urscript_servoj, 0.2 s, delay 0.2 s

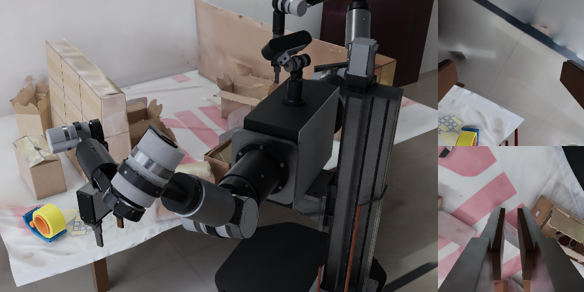R joints 71 51 -24 -123 -32 -89 47, 301 -418 354, -2 -2 -100, -38 93 -1, 9. L joints 103 -42 61 111 -133 -85 -35, 334 542 294, 0 0 -100, 0 100 0, 74. Torso joints 237. Base. Head -22 47. Camera -435 1371 1191, 42 -76 -51, -88 -48 0
servoj([1.2466, 0.8829, -0.4254, -2.1441, -0.5587, -1.5467, 0.8282]) # right
rq_move(225) # right
servoj([1.7932, -0.7416, 1.0666, 1.9321, -2.3161, -1.4832, -0.6085]) # left
rq_move(0) # left
set_torso([0.237])
set_base([0.000, 0.000, 0.0000])
set_head([-0.3885, 0.8178])

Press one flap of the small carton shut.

servoj([1.1904, 1.1826, -0.5571, -2.1449, -0.5691, -1.2929, 0.3451]) # right
rq_move(246) # right
set_head([-0.3861, 0.8172])
